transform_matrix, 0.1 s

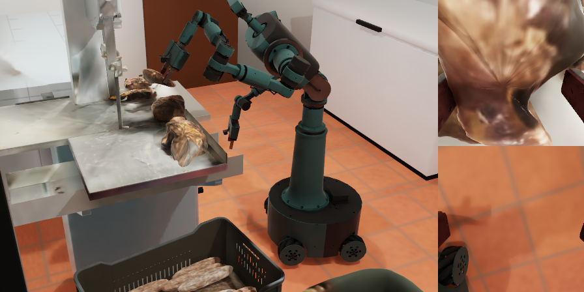R 406 -419 -16, 16 -2 -99, -2 -100 2, 86. L 761 247 650, 52 13 -85, 25 -97 0, 63. Base. Camera 727 2298 1410, -8 -88 -47, -100 9 0
right matrix: 0.987 -0.019 0.162 0.406 -0.016 -1.000 -0.024 -0.419 0.162 0.021 -0.986 -0.016; gripper: 0.086
left matrix: 0.819 0.245 0.518 0.761 0.207 -0.969 0.131 0.247 0.535 0.001 -0.845 0.650; gripper: 0.063
base: 0.000 0.000 0.000

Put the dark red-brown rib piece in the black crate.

right matrix: 0.986 -0.020 0.163 0.405 -0.016 -1.000 -0.025 -0.420 0.163 0.022 -0.986 -0.016
left matrix: 0.813 0.216 0.541 0.757 0.173 -0.976 0.130 0.282 0.556 -0.012 -0.831 0.661; gripper: 0.022
base: 0.000 0.000 -0.003
